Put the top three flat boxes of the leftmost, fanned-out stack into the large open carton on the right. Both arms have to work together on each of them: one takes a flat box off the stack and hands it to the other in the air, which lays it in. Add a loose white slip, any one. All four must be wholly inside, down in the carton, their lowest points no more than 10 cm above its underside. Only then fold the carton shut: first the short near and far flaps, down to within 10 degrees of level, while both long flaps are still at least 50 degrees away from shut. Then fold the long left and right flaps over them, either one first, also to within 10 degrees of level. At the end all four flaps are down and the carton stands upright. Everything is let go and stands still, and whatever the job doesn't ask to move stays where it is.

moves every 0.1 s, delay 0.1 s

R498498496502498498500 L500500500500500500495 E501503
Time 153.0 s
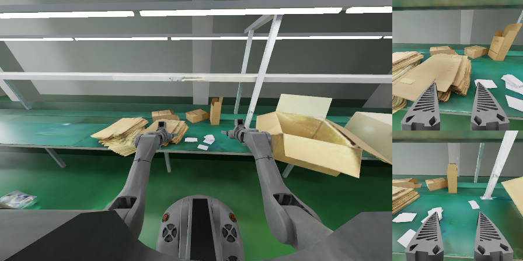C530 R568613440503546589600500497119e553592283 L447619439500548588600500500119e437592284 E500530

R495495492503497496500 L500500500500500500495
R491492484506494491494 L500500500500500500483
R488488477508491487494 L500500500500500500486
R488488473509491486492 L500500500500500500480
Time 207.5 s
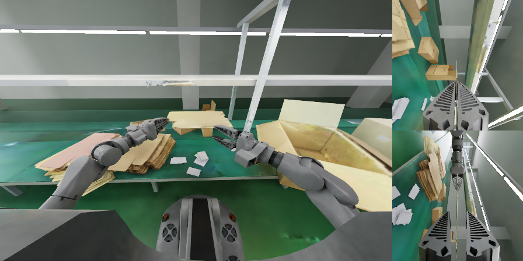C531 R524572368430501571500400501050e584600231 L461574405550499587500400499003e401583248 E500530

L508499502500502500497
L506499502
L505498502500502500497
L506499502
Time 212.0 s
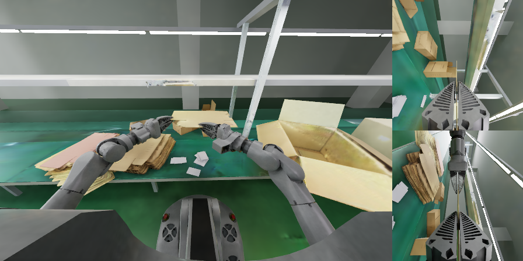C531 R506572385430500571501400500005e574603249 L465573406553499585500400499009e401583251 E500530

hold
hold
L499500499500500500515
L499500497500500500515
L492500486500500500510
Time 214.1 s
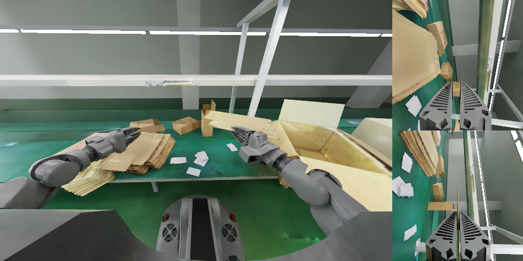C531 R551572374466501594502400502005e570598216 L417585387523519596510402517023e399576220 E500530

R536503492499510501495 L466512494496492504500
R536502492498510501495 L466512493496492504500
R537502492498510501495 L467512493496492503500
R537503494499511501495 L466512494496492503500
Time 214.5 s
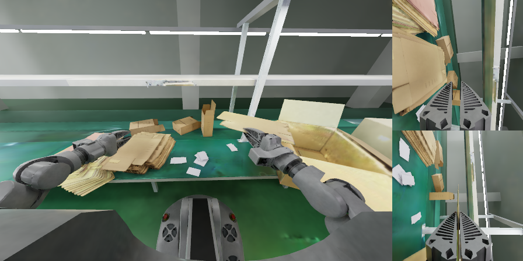C531 R566572371479502598503400503005e566595209 L404590384511525596512404523023e400575217 E500530

R536503495499511501495 L466511494496492503500
R536501496499511501495e493496492 L465512494496491503500
R537501497499511501495e493497495 L464513494496491503500
R537501499499512502495 L464511493496492503500
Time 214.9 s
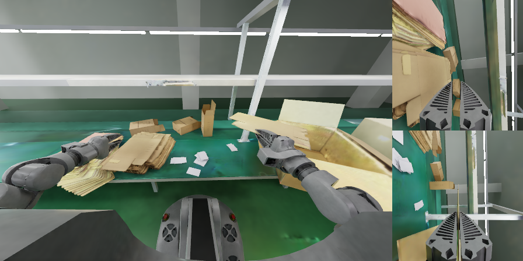C531 R580572369493503600504400503005e562593207 L390594382499530595514405530023e400575216 E500530

R537500501499512503495 L464512493496492503500
R535499503499512503495 L464512494496491503500
R535498505499513503495 L464512494496491503500
R535497506499513504495 L464511494496492503500
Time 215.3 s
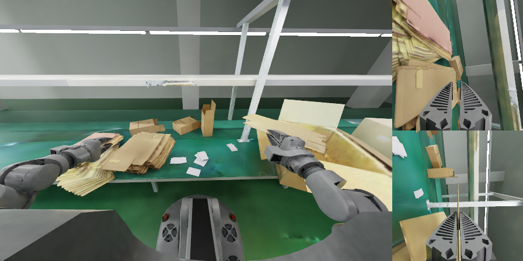C531 R594573370511505599508400504005e557594209 L377599379487535593514408536023e400575216 E500530

R535496507500513504495e494508518 L464510494496492503500
R534496509500513504495e496509522 L463510494496491503500
R535498511500513503495 L464510494496491503500
R535497513500514504495 L465510494496492503500
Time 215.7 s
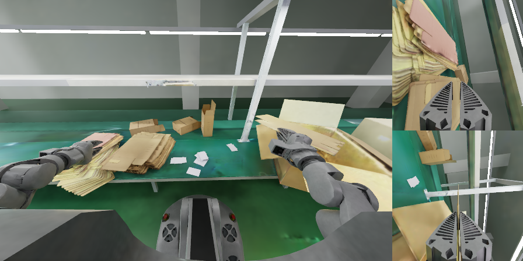C531 R609571373529507596512401503005e553597218 L362603377475539589513411543023e399575217 E500530

R534498514500514505495 L465510494496492503500
R534496514500514505495e499510539 L465510494496492504500
R533496514500514505495e504509541 L466510494496492503500
R533494515500514504495 L465510494496492503500
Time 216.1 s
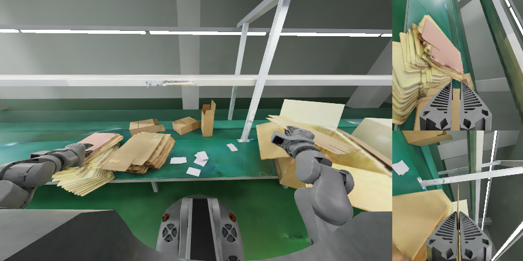C531 R623572378547510587518402502005e550601233 L348607374464543583512414550023e397574220 E500530

R533495515500513504495 L465510494496492503500
R532496515501513505495 L465510494496492503500
R532496515501514505495 L465510494497491503500
R532496515500514505495e506497550 L465509494497491503500
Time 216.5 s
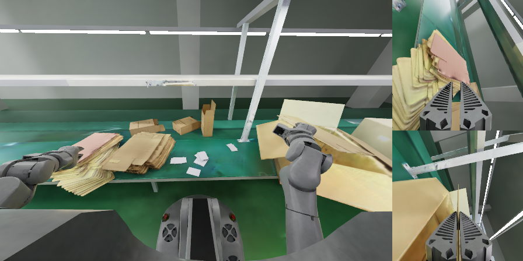C531 R637571382563514576523403499005e549601252 L334612372453545576510417555023e396574225 E500530

R531496516500513505495e511495549 L465509494496492503500
R533493515501514504495 L465508494496492504500
R533494515501514504495 L465508494496492504500
R531495515501513505495 L468508494497492503500
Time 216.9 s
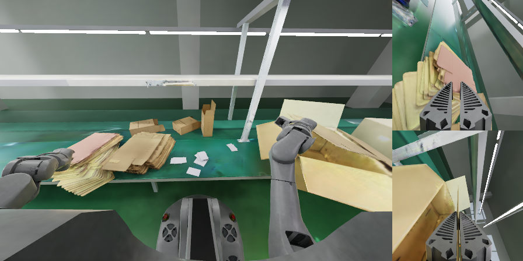C531 R651570388576518562527404494005e550598270 L321616369443547568508421561023e394574230 E500530

R526496513500511504495e508484543 L472506495498493502500
R518496510500508503495e510488531 L480504497498495501500
R516494508501507502495 L487501498499497501500
R514496507501506502495 L492500499
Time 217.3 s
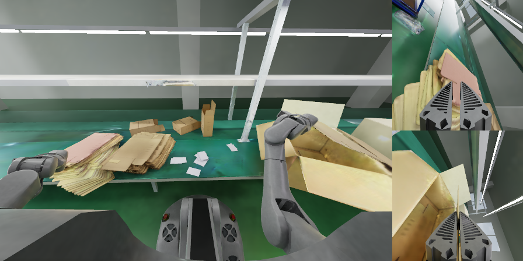C531 R660570391583522552531405491005e552592285 L313618368438548562505423564023e393574234 E500530

R513496505500506501495 L494501499499498501500
R510496505500505501495 L495500499
R508497505501503502495e506493513 L496499499e496495502
R506497503501503501495e507495509 L496500499e496495501
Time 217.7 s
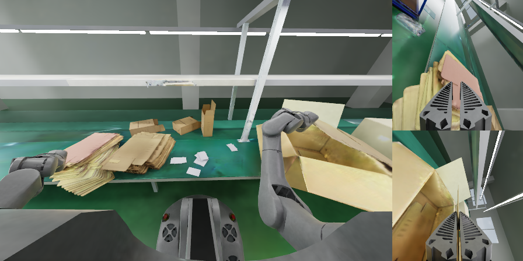C531 R665569393586523546532406489005e552588291 L311618367437548561505424564023e393573235 E500530

R505498503 L498501499
R505498504500502501495
R506498504500503501495
R506498502501503501495
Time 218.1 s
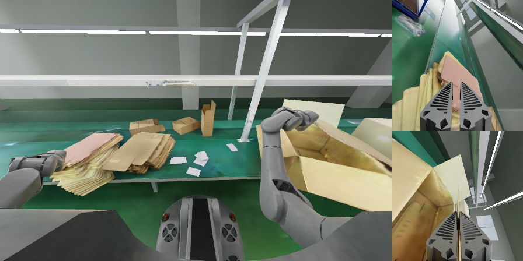C531 R667569394587524544532406489005e554587294 L310619367436548561505424564023e392572235 E500530

R503498501
hold
hold
hold
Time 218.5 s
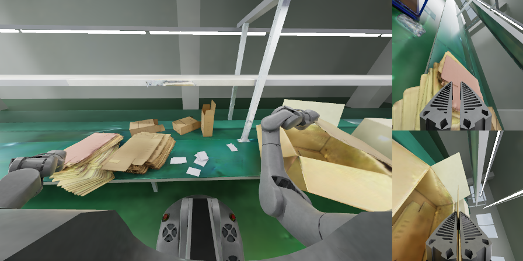C531 R668569394587524542532406487005e554585296 L310619367436548561504424564023e393573235 E500530

R504504501501500504495 L499502498503498500500
R509508500502500506495 L498503496506497500500
R517513500504500510495 L497506492511495501500
R523517500506500514495 L496508489516493501500
R524517500506499514495 L496513486517492500500
